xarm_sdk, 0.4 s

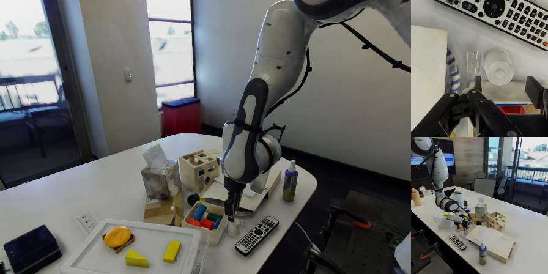R 489 -18 83, 0 0 -100, -28 96 -1, 56. Camera 149 530 629, 60 -71 -37, -77 -63 -3
arm.set_servo_cartesian([489.0, -17.5, 82.6, -179.7, 0.1, -164.0])
arm.set_gripper_position(544)

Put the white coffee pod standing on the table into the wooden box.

arm.set_servo_cartesian([488.9, -16.9, 59.0, -179.8, 0.1, -164.0])
arm.set_gripper_position(542)
